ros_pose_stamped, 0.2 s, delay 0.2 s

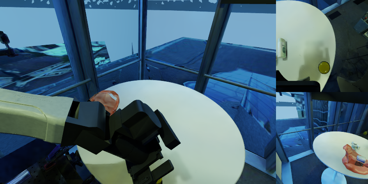R 333 -252 157, 55 -35 -76, -54 -84 -1, 74. Camera 151 -358 553, 65 54 -54, 65 -76 4
pose: {position: {x: 0.3331, y: -0.2519, z: 0.1575}, orientation: {x: 0.899, y: -0.268, z: 0.333, w: 0.094}}
gripper: {position: 0.0740}

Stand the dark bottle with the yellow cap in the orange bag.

pose: {position: {x: 0.3533, y: -0.2689, z: 0.1348}, orientation: {x: 0.899, y: -0.267, z: 0.333, w: 0.097}}
